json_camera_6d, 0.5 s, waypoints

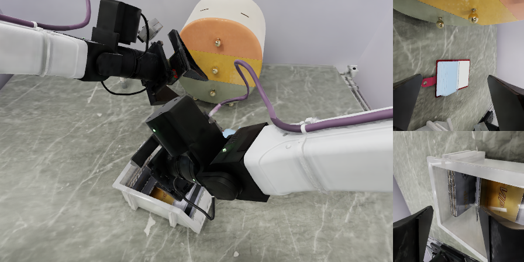R -92 78 489, -47 3 88, 65 69 33, 66. L -18 -103 572, 71 -3 71, 64 -40 -66, 91. Camera 501, 3 -66 -75
{"right": {"position": [-0.092, 0.078, 0.489], "rotation": [0.596, -0.727, 0.342, 0.649, 0.687, 0.328], "gripper": 0.066}, "left": {"position": [-0.018, -0.103, 0.572], "rotation": [-0.305, -0.915, 0.264, 0.639, -0.402, -0.655], "gripper": 0.091}}

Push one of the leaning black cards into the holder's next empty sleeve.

{"right": {"position": [-0.111, 0.074, 0.496], "rotation": [0.577, -0.739, 0.348, 0.670, 0.672, 0.316], "gripper": 0.075}, "left": {"position": [-0.018, -0.103, 0.572], "rotation": [-0.305, -0.915, 0.264, 0.639, -0.402, -0.656], "gripper": 0.092}}
